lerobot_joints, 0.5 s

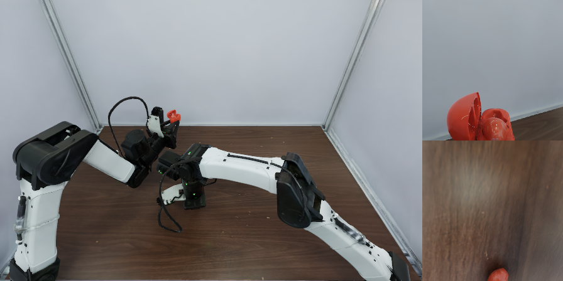R joints 63 149 138 -71 10 -38, 266 62 33, 22 4 -97, 96 17 22, 27. L joints -29 120 56 75 -1 -3, 484 137 201, 87 -45 18, -47 -88 5, 20. Camera -169 2 654, 77 0 -63, 0 -100 0
{"right_j1.pos": 63.2, "right_j2.pos": 149.1, "right_j3.pos": 137.7, "right_j4.pos": -70.6, "right_j5.pos": 9.9, "right_j6.pos": -37.9, "right_grip.pos": 29, "left_j1.pos": -28.8, "left_j2.pos": 120.3, "left_j3.pos": 55.6, "left_j4.pos": 75.1, "left_j5.pos": -1.4, "left_j6.pos": -3.0, "left_grip.pos": 21}

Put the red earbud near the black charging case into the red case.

{"right_j1.pos": 62.8, "right_j2.pos": 150.1, "right_j3.pos": 136.2, "right_j4.pos": -68.1, "right_j5.pos": 9.6, "right_j6.pos": -37.9, "right_grip.pos": 29, "left_j1.pos": -28.8, "left_j2.pos": 120.3, "left_j3.pos": 55.6, "left_j4.pos": 75.3, "left_j5.pos": -1.4, "left_j6.pos": -3.0, "left_grip.pos": 10}
